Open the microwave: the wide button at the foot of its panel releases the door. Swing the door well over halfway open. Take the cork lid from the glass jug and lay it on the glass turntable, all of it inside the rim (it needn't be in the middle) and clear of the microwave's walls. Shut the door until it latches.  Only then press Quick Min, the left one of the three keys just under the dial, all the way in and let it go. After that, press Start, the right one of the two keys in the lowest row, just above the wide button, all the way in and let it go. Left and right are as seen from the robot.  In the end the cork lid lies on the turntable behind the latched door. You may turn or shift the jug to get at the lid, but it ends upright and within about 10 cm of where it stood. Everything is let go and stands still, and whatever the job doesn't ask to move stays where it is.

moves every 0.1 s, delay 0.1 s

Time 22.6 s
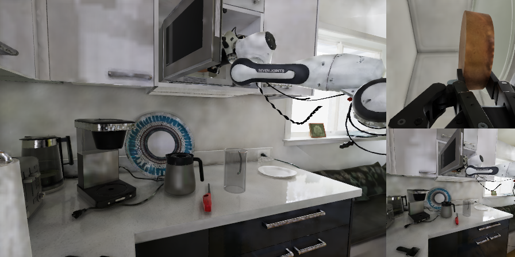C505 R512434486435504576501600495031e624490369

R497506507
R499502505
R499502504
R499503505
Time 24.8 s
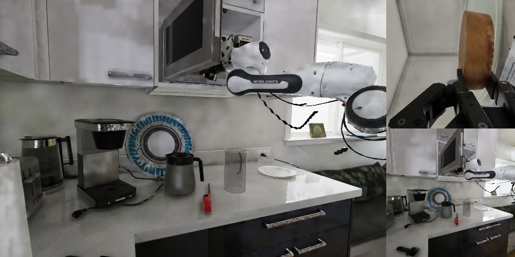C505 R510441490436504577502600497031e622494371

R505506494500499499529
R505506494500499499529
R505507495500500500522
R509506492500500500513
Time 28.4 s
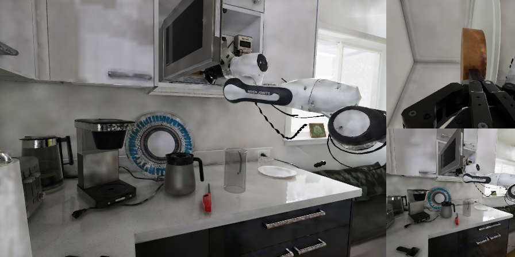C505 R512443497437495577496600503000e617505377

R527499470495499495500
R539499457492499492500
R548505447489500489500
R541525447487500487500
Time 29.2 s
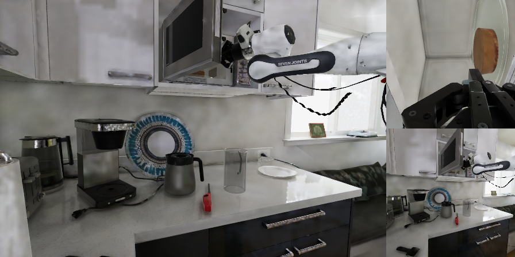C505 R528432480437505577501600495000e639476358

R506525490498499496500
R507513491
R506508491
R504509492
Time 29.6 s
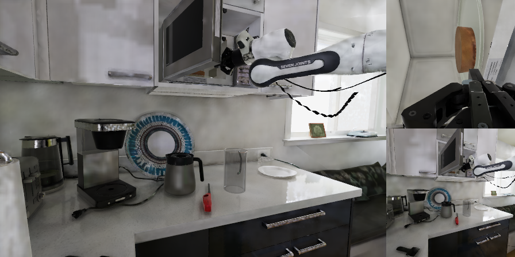C505 R529438479437509577505600492000e641474354

R500511495
R498512498
R497509501
R498505502
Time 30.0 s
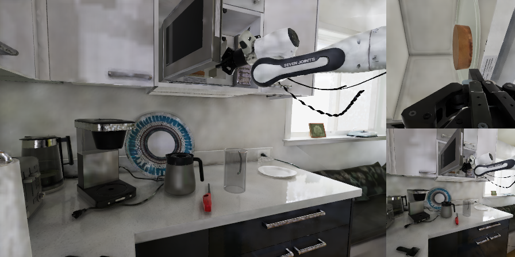C505 R529440476437510577507599492000e642472352

R499500503
R499497502
R499497502
R498497501
R498497501
R498497501
R498497501
R498497501
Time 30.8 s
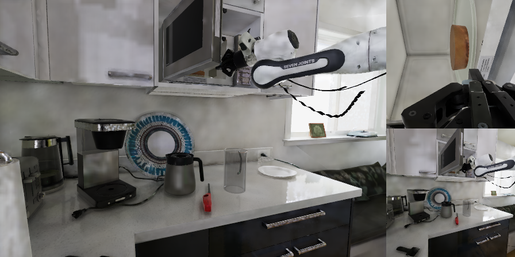C505 R529441477436511577507599492000e643472352

R498498502
R498499502
R498501502
R498501502
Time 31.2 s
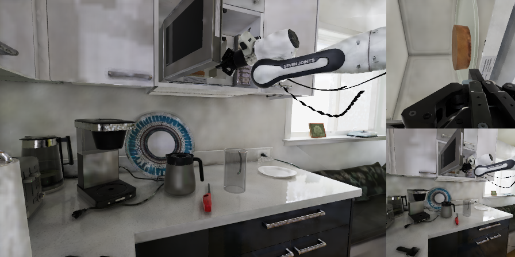C505 R530440477436510577506600492000e642472352

R498501501
hold
hold
hold
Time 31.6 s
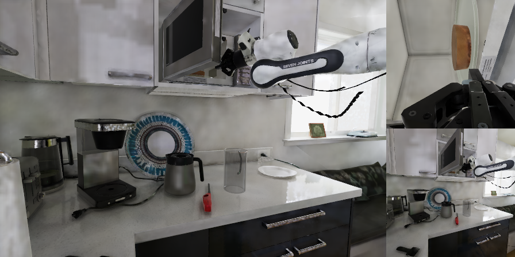C505 R529441477436510576506600492000e642472352

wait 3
R505502480499501498500
R508504459498501498500
R514506432496502497500
R521509410495502496500
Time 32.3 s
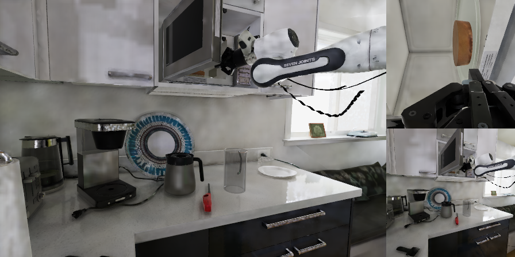C505 R528440473435510576506600492000e643471349

R529514397494504496500
R536519393494505494500
R542524394494506494500
R546526398493507494500
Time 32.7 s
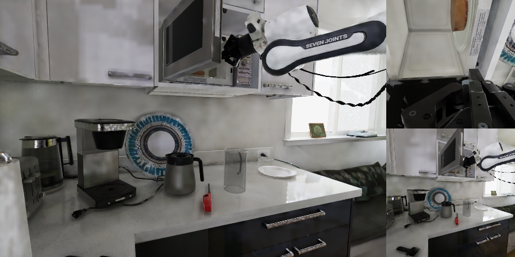C505 R527438445434514574509599490000e648465327

R548526402493507496500
R548525404493507497500
R544523405493507498500
R541522405493507498500
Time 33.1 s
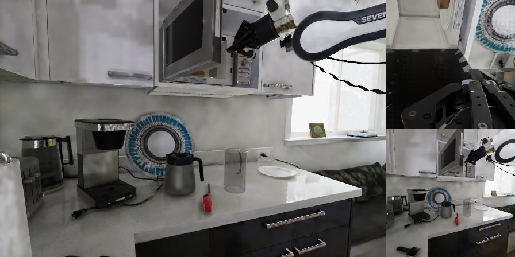C505 R533440414436521574516598486000e658467301

R523514406494508499500
R506507407495508501500
R477502418496509502500
R456498431497509502500
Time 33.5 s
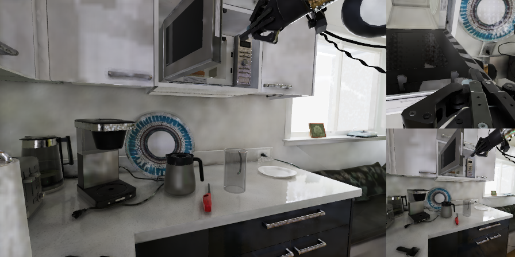C505 R535441383438526574518596481000e665474283

R438496453497511502500
R426493469498511502500
R429493499498511501500
R434493522497510502500
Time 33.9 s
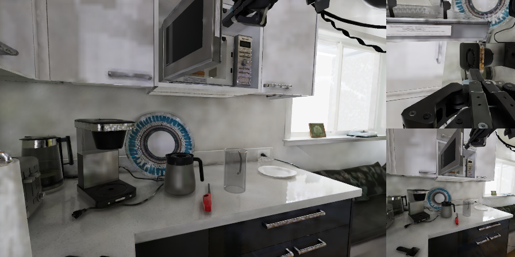C505 R517443362443528577519596479000e654477277

R449496557496508502500
R461498582496506502500
R490497586496504502500
R513494579497502503500
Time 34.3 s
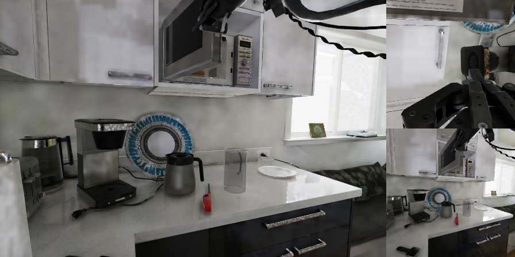C505 R502444375450531581519595476000e638475286

R535493563498500503500
R549496551
R557503547
R563508550
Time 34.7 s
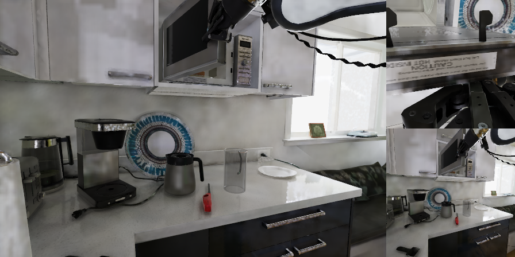C505 R512440395450532581516595472000e640471295

R564511558
R566511565
R562510573
R558508578
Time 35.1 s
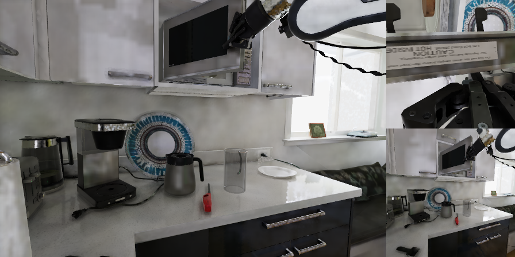C505 R530440412451532581517595473000e649468298

R549506582501499502500
R541503585
R532498588505501504500
R525492591508504506500
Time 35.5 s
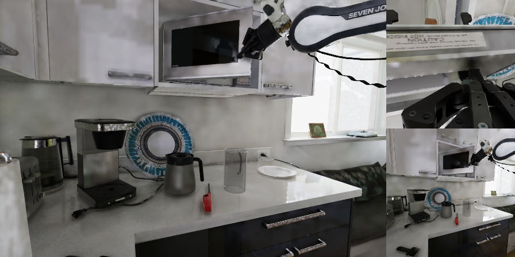C505 R547441437451531582516595473000e652466307

R517483590512506508500
R514476590514508509500
R509474588511507509500
R505475585508504508500
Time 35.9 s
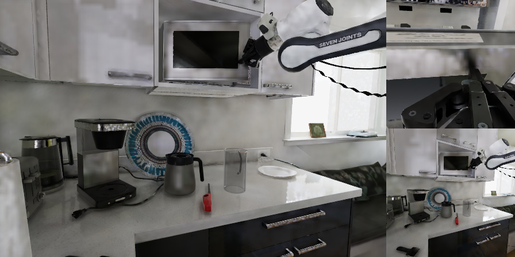C505 R553438462456521587512598483000e649465324

R501481579504502507500
R498488574502500506500
R495497556499500504500
R492502540498499503500
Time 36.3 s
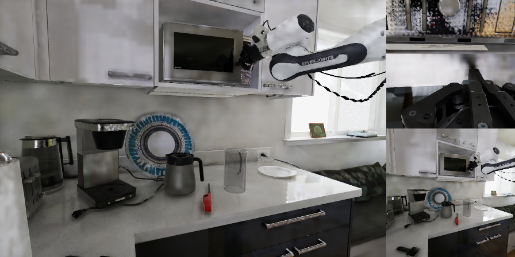C505 R555435484458515590509599487000e648468344

R490500523
R491500516
R491502515
R491505516
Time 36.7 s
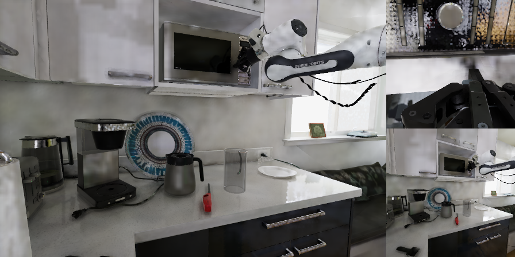C505 R554435491458516589507599485000e648472353

R492505514
R493505511
R494505508
R494505506
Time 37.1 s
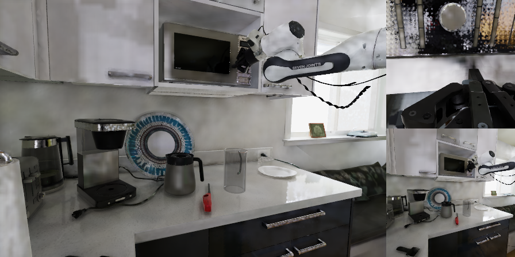C505 R553435493457515589506599486000e647473356

R495505505
R495505504
R496505503
R497505503
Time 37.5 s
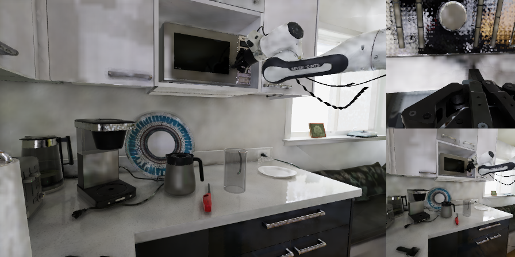C505 R552435494457515589507599486000e647474357

R497504503
R497504503
R497504503
R497504503
R497504503
R497504503
R497504503
R497504503
R501504491
R506504480
R513504478
R521503477501501501500
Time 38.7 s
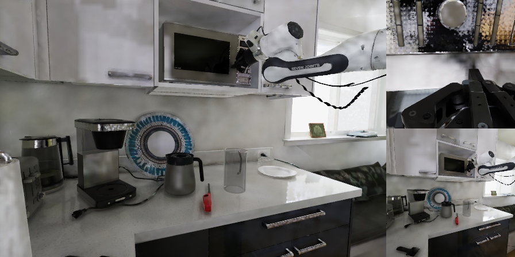C505 R552435493457515589507599486000e647473356

R534501486503502501500
R539502492504503501500
R536503496503503501500
R527502501503502501500
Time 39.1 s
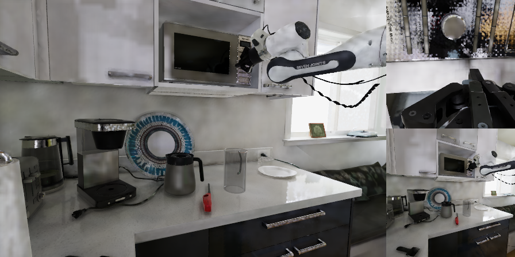C505 R558434492457513589505599488000e649471352

R518500504502502501500
R512499502
R507499504
R503499505
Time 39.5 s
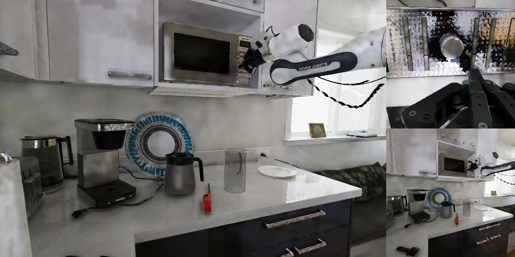C505 R562435494459512590504599489000e650471352

R502499505
R501498506
R500498507
R500498507
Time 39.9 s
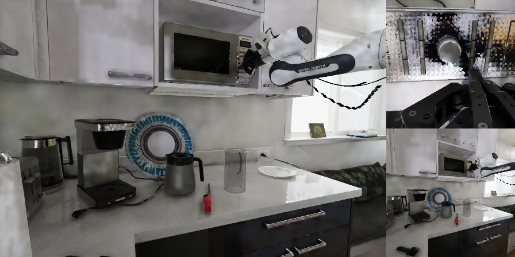C505 R562436496458512590505599489000e650471354

R500499507
R500499506
R501499504
R501500504
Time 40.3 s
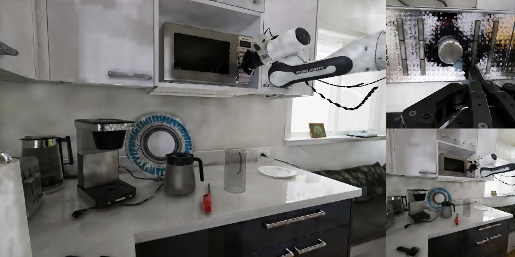C505 R561435497458511590506599491000e649472355

R502500505
R502501505
R502501505
R502501505
R502501505
R502501505
R502501505
R502501505
R502501505
R502501505
R502501505
R506501494
R510501483
R516503480
R522505477
R533512484
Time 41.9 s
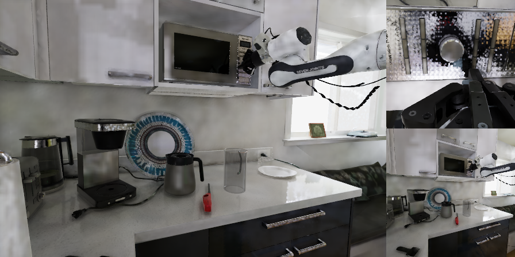C505 R562435496458510590504599491000e650472354

R540517491
R535517494
R532516497
R529513498
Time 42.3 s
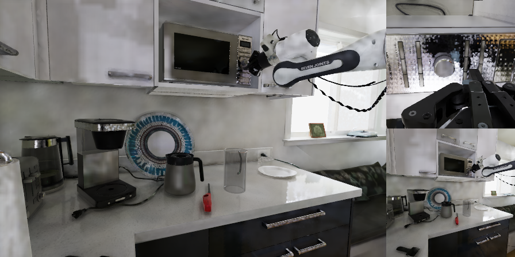C505 R570437496457510590503599490000e651470349

R521508502
R514504505
R508501504
R505501505
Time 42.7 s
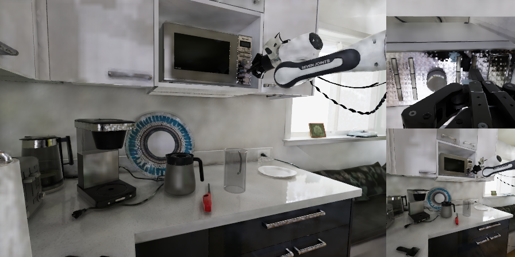C505 R574440498458511590504599489000e652469349

R504500506
R504499505
R503498505
R503496506
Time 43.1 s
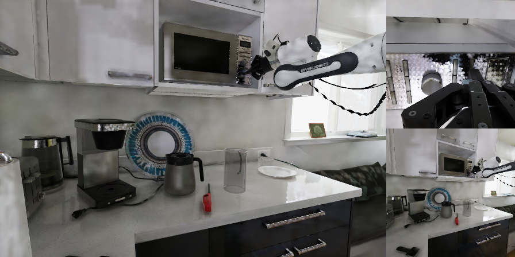C505 R573441500458511590506599490000e652470351

R503497506
R503498507
R503499506
R504499505
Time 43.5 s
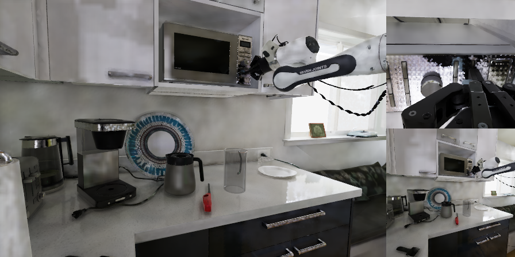C505 R573441502458511590506599491000e652471353

R504500505
R504500505
R504500505
R504500505
R504500505
R504500505
R504500505
R504500505
R504500505
R504500505
R504500505
R504500505
R508499493
R513498481
R517496469498501501540
